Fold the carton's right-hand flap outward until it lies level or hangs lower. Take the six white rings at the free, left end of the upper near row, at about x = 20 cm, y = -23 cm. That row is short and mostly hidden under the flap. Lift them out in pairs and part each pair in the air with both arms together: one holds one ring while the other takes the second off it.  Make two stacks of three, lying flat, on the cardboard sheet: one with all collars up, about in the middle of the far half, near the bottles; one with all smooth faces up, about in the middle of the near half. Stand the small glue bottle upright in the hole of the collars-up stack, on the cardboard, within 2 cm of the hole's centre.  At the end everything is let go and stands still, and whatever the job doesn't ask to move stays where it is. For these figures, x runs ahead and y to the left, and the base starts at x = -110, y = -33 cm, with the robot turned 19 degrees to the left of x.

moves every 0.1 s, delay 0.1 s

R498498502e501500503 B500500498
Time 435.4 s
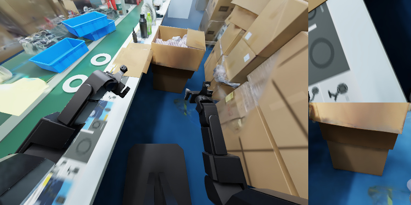C560 R565610337503534594600499497099e574610216 L451602336503584555578532447099e398584254

R493490509501499502500e505500512
R485481517503498505500e511499523
R479469527504496506500e519497537
R473462532504495507500e524493548
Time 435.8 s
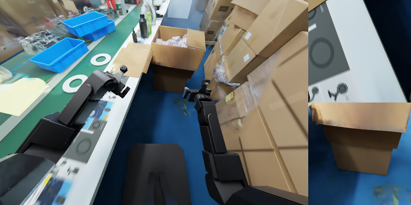C560 R562608340501535594600506497099e576609221 L451602336502584555578532447099e398584254

R468461532503494507500e527489554
R464464528499492507500e529483558
R464469524496492506500e531476561
R466474519494492504500e532469562
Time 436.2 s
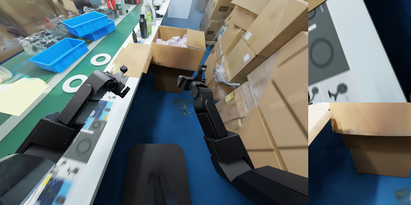C560 R550597350490537592598520503099e587604241 L451602336502584555578532447099e398584254

R471483512490492502500e533463560
R480492506486494499500e531457556
R491500501484497496500e530452551
R503505496483499494500e529449546
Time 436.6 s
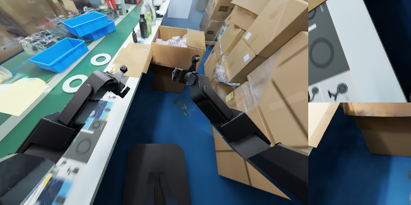C560 R541595354482555582596527503099e599589263 L451602336502584555578532447099e398584254

R515510491481501491500e527448538
R528512487481505490500e525449531
R534511486482508490500e522451525
R538508484484509490500e519455518
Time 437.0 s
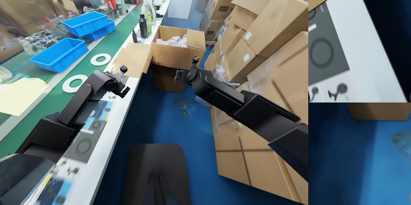C560 R549603348493579561598517490099e610570277 L451602336502584555578532447099e398584254

R538505485486509491500e516461513
R534502486489508492500e513468508
R526499489493506494500e510476505
R515497495497503497500e506485503
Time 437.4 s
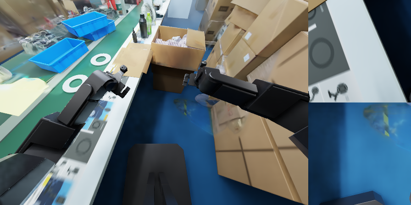C560 R564607340509590542596502474099e615557282 L452602336502584555578532447099e398584254

R505496499e503492502
R501495502
R499495502
R499495502
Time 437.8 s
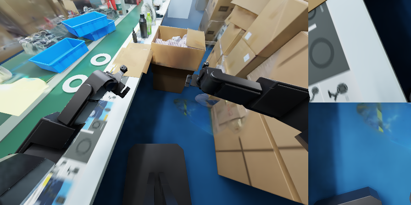C560 R566607339512591540596500472099e617554282 L452602336502584555578532447099e398584254

R499495502
R499495503
R500496502
hold
hold
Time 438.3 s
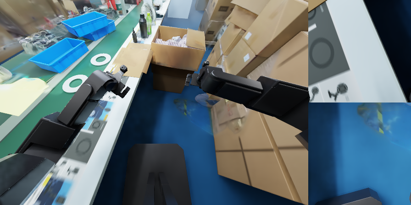C560 R566606339512591540596500472099e617553283 L452602336502584555578532447099e398584254

hold
B505499500
B510498500
B515498500
B519497501
B520496501
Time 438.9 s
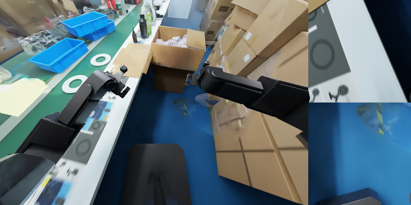C560 R566606340512591541596500472099e617553283 L452602336502584555578532447099e398584254

B521496501
B520496500
B520496500
B520496501
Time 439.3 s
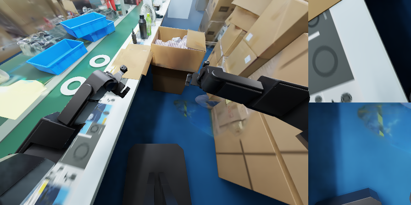C560 R567605342511591541597500474099e619552287 L452601336501584555580532449099e401583252

B520496501
B521496501
B521496501
B521496501
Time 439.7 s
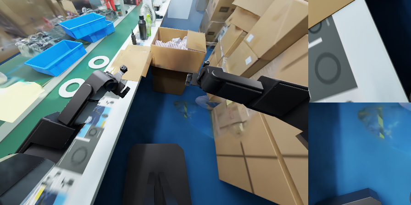C560 R563606340511591541596500473099e614553284 L448602335502584555579532448099e396584253

B520496501
B520496501
B520496501
B520496501
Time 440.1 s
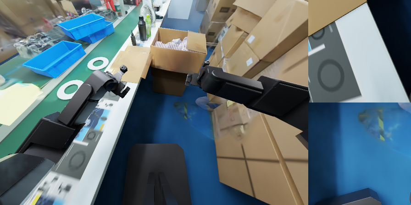C560 R566609342510591541597500475099e618556287 L451605336501584555580532449099e401588252

B520496501
B520496501
B520496501
B521496501
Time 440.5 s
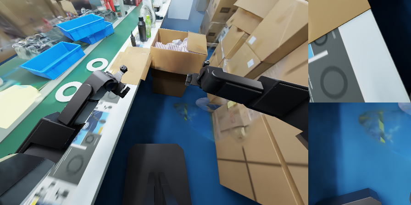C560 R565604340511591541596500473099e616551284 L450600335502584555579532448099e398582252

B521496501
B521496501
B521496501
B520496501
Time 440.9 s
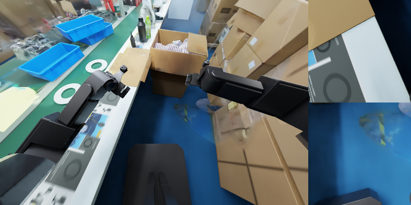C560 R561607343511591541596500473099e612554287 L446603339502584555579532447099e394586257

B520496501
B520496501
B520496501
B520496501
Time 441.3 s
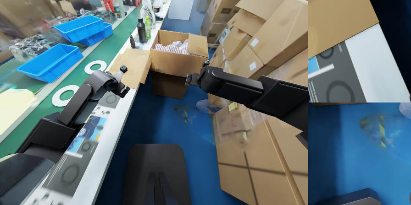C559 R566603341511591541596500473099e617550285 L451599336502584555579532448099e399581253

B520497501
B520497501
B520496501
B521496501
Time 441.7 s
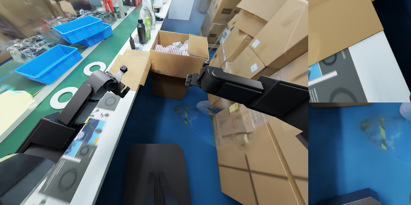C560 R564604341511591541596500474099e616551285 L450600336502584555579532448099e398582253

B521496501
B521496501
B521496501
B520496501
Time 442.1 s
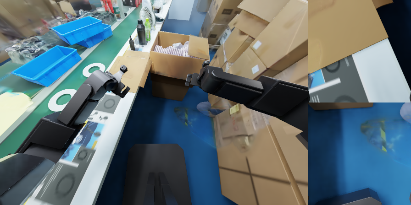C561 R569607337511591541596500473099e621553281 L455602333502584555579532448099e403585250

B520496501
B520496501
B520496501
B520496501
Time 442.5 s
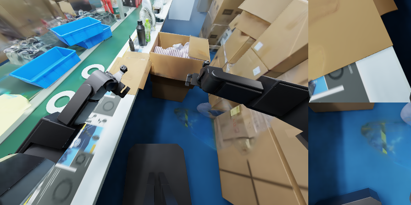C560 R566605342511591541596500473099e618552286 L452600338502584555579532447099e399583255

B520496501
B520496501
B521496501
B521496501
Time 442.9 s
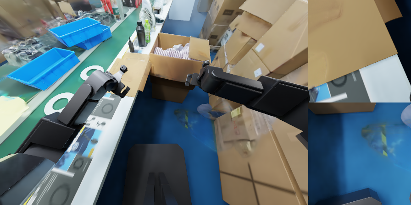C560 R563605340511591541596500473099e614552284 L448601336502584555579532448099e396584253

B521496501
B521496501
B520496502
B520496502
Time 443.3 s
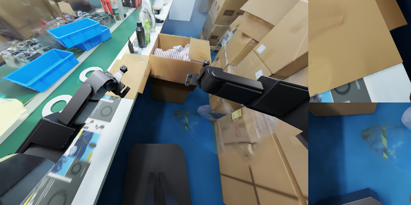C560 R564605340511591541596500474099e616552284 L450601335502584555579532448099e398583252

B520496501
B520496501
B520496501
B520496501
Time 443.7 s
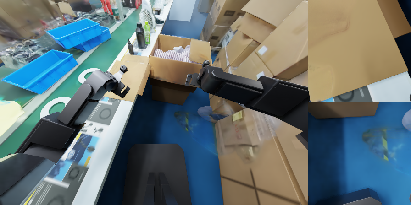C560 R566604343511591541596500474099e618551287 L451600337501584555579532448099e400582254

B520496501
B520496501
B520496501
B521496501
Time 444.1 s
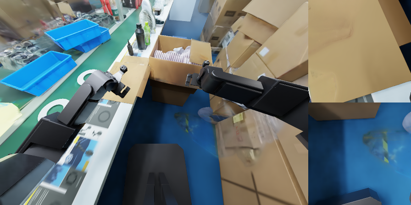C560 R566603343511591541597500474099e618550287 L451599337501584555579532449099e400581254

B521496501
B521496501
B520496501
B520496501
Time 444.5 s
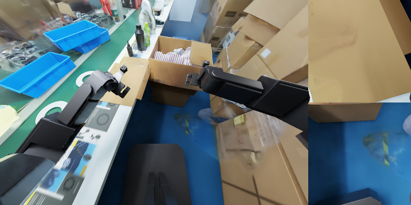C560 R564604341511591541596500473099e616551285 L450600336502584555579532448099e398582253

B520496501
B520497501
B520497501
B520496501
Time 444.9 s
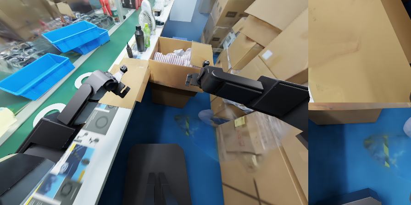C560 R563605341511591541597500474099e615552286 L449601336501584555579532448099e397584252

B520496501
B521496501
B521496501
B521496501
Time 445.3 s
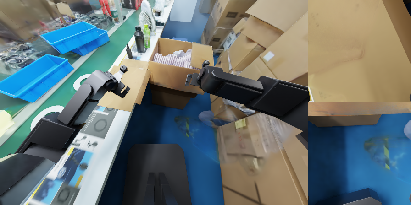C560 R565605339511591541596500473099e617552283 L451601335502584555579532448099e399583252

B521496501
B520496501
B520496501
B520496501
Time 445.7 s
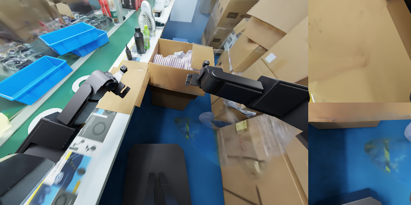C560 R567606341511591541596500473099e619553284 L453602336502584555579532448099e400584254

B520496501
B520496501
B520496501
B520496501
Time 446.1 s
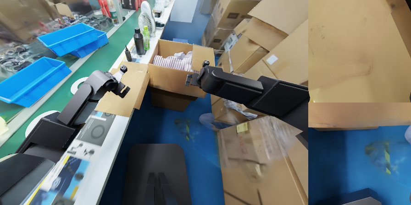C560 R565605340511591541596500473099e617552283 L451601336502584555579532447099e398583253

B520496502
B521496501
B521496501
B521496501
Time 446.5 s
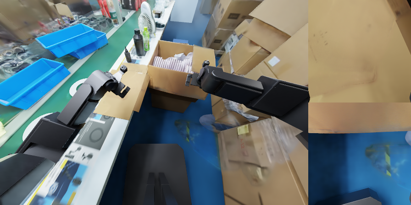C560 R563602341511591541596500472099e614549284 L448598337502584555578532447099e395580255

B520496501
B520496501
B520496501
B520496501
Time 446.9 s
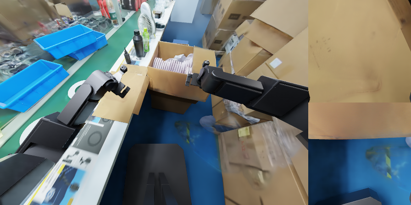C560 R567604340511591541596500473099e618551284 L452600335502584555579532448099e400582252

B520496501
B520496501
B520496501
B521496501
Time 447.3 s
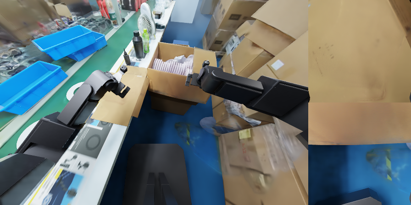C560 R565603341511591541596500473099e617550285 L451599337502584555579532447099e398582254

B521496501
B521496501
B520496501
B520496501
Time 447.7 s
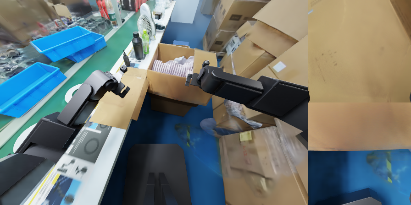C559 R565606340511591541596500473099e616553284 L450602336502584555579532448099e398584253

B520496501
B520496501
B520496502
B521496501
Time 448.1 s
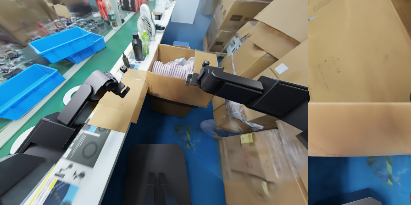C560 R560605344510591541597500475099e613552289 L446601337501584555580532450099e396583253

B520496501
B521496501
B520496501
B520496501
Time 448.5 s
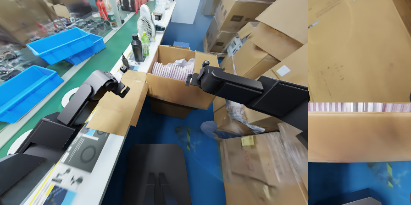C560 R564603337511591541596500473099e615550281 L449599333502584555579532447099e397582251

B520496501
B520496501
B521496501
B521496502
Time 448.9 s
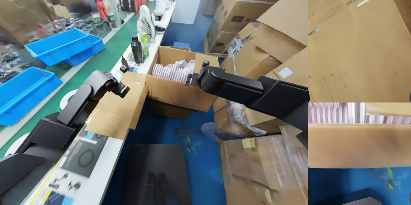C560 R564603341511591541596500473099e615550285 L450599337502584555579532447099e397581254

B521496501
B520496501
B520496501
B520496501
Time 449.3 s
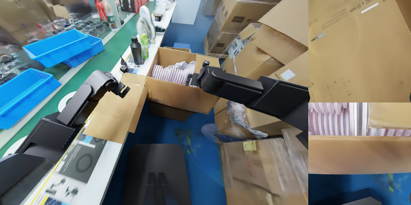C560 R564604342511591541597500474099e616550286 L449599336501584555579532449099e398582253

B520496501
B520496501
B520496501
B520496501
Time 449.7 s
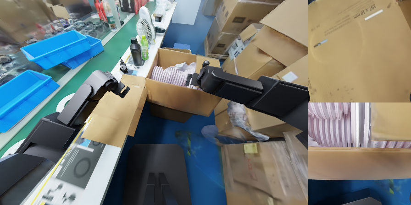C560 R561608341511591541596500474099e613555285 L446604336502584555579532448099e394587253

B521496501
B521496501
B521496501
B520496501
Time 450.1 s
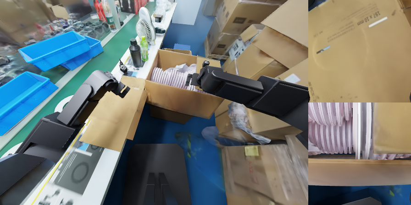C560 R564604342511591541596500473099e616551286 L450600338502584555579532448099e397583255

B520496501
B520496501
B520496501
B520496502
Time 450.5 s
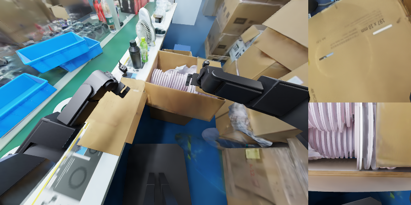C560 R565603339511591541596500473099e617550282 L451599335502584555579532447099e398581252

B520496501
B520496501
B521496501
B521496501
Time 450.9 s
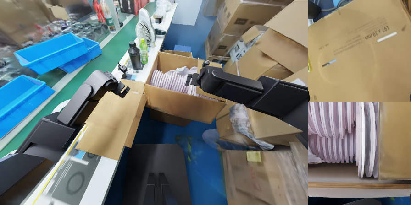C560 R562600341511591541596500473099e614547285 L448596336502584555579532448099e396578254

B521496501
B520496501
B520496501
B520496501
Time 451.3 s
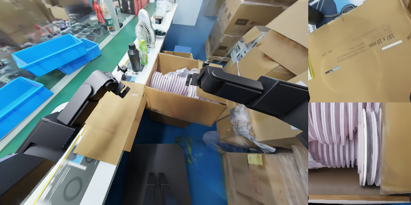C560 R564605341511591541596500473099e616551284 L450600335502584555579532448099e398583253

B520497501
B520497501
B515497501
B510498501
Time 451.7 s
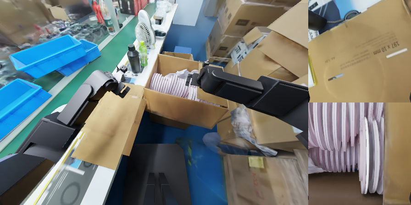C561 R566606339511591541596500474099e618553283 L452602334502584555579532448099e400584251

B506498501
hold
hold
hold
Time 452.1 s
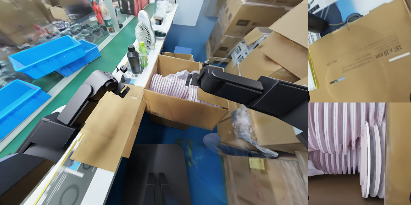C560 R566607343511591541596500473099e617554287 L451603338502584555579532448099e399586255

hold
R501501501499500497500
R503501503498500494500
R507500510497500488500
R508499515497500483500
R511501520495500477500
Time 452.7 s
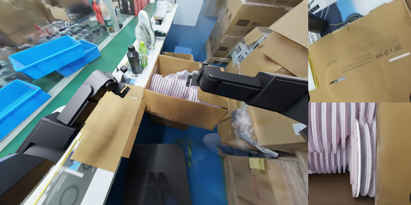C560 R568608343522591536596488473099e614549292 L451603338502584555579532448099e399586255

R515504522494500473500
R520506525495500472500
R522508524495500473500
R522508521496500477500
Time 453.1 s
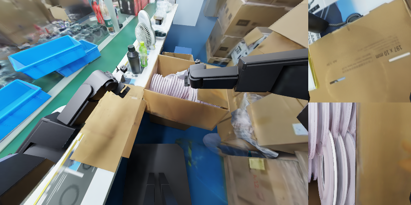C560 R574611349551582526586454477099e599537306 L451603338502584555579532448099e399586255

R519506521497500480500
R517506519497501482500
R516508520498500483500
R518510518499500486500
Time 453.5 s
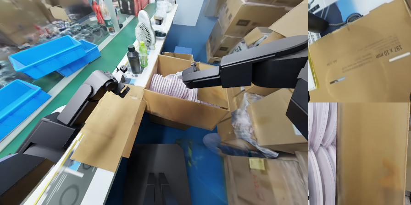C560 R581615356571567522570431481099e586536311 L451603338502584555579532448099e399586255

R522515512498501489500
R524519502498501494500
R523519496
R520509491
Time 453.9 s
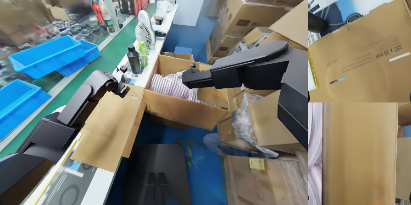C560 R588619361578558522562423483099e581540312 L451603338502584555579532448099e399586255

R523500489
R517489489
R507480490
R505468496
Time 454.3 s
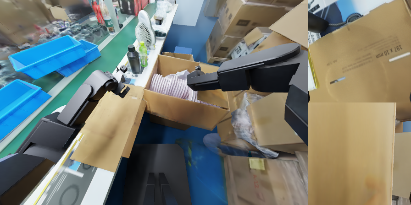C560 R596618356579559519561423483099e587539310 L451603338502584555579532448099e399586255

R509465497
R514461497
R516459497
R523454495
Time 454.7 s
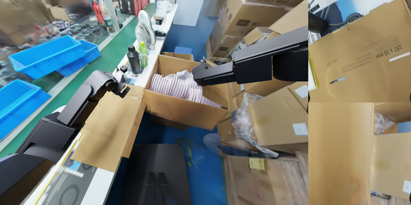C560 R599604355579559519562423483099e593526309 L451603338502584555579532448099e399586255

R529453493
R540455488
R546459485
R555468481
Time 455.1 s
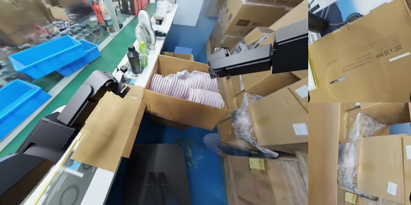C560 R611586352579558521562423483099e606511302 L451603338502584555579532448099e399586255

R559475480
R563485478
R564492478
R564501478e542514451
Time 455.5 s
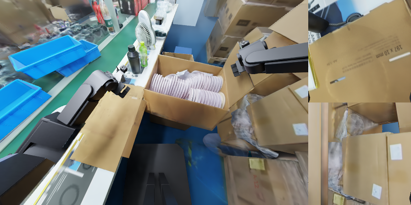C560 R634578345578559521562423484099e624506286 L451603338502584555579532448099e399586255

R563505479e537520452
R563522477502505503500
R562533477500504502500
R554543479499503503500
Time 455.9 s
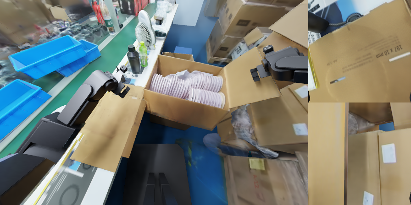C560 R657581339577559524563425483099e637511269 L451603338502584555579532448099e399586255

R551548480500504504500e510529485
R543553482500503505500e506532491
R539556481501504506500
R528554487501504506500
